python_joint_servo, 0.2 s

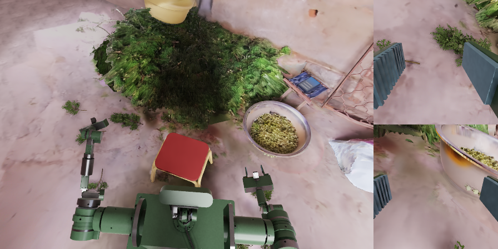R joints 70 -68 -82 -128 13 40 -6, 394 -403 170, 93 -1 -37, 10 -95 29, 86. L joints -108 -69 88 -108 -12 81 -30, 623 599 201, 70 13 -70, 38 -90 21, 55. Camera -128 -4 1405, 55 2 -84, 7 -100 2
right.servo_j([1.223, -1.191, -1.431, -2.229, 0.220, 0.698, -0.110])
right.gripper.move(0.086)
left.servo_j([-1.880, -1.202, 1.528, -1.886, -0.217, 1.411, -0.524])
left.gripper.move(0.055)

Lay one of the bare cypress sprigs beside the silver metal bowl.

right.servo_j([1.227, -1.186, -1.428, -2.233, 0.224, 0.705, -0.110])
left.servo_j([-1.932, -1.331, 1.564, -1.729, 0.035, 1.366, -0.745])
